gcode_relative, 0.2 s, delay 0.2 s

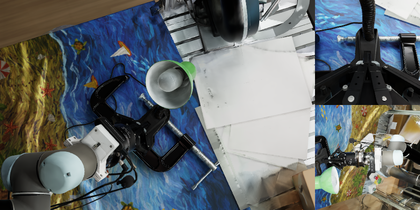R 643 46 80, 51 25 -82, 42 -91 -1, 0. Camera 590 -220 1428, 8 22 -97, 94 -33 0

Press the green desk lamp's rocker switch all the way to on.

G91 G1 X-17.5 Y-8.2 Z26.0 A0.1 B0.2 C0.0 S53.4
